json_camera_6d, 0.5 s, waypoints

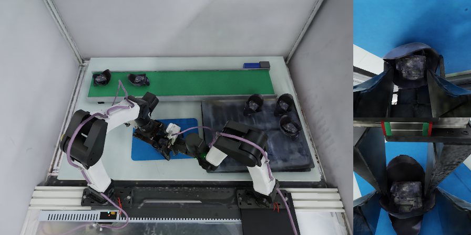R -61 107 999, -86 -27 44, 46 -78 42, 76. L -71 100 984, 22 55 80, 49 -77 40, 51. Camera 950, -2 -50 -86
{"right": {"position": [-0.061, 0.107, 0.999], "rotation": [-0.229, -0.562, -0.795, 0.459, -0.782, 0.421], "gripper": 0.076}, "left": {"position": [-0.071, 0.100, 0.984], "rotation": [-0.842, -0.311, 0.441, 0.495, -0.772, 0.399], "gripper": 0.051}}

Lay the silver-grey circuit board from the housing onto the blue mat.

{"right": {"position": [-0.060, 0.111, 1.004], "rotation": [-0.252, -0.570, -0.782, 0.456, -0.783, 0.423], "gripper": 0.062}, "left": {"position": [-0.067, 0.102, 0.993], "rotation": [-0.840, -0.291, 0.457, 0.491, -0.766, 0.415], "gripper": 0.045}}
